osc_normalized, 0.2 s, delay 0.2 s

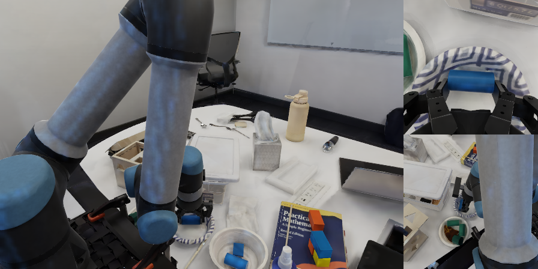R 386 8 30, 18 21 -96, 70 -72 -3, 56. Camera -28 -458 641, 64 63 -44, 69 -72 -3

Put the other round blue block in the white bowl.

[-0.006, -0.142, 0.156, -0.021, 0.035, -0.076, -0.07]
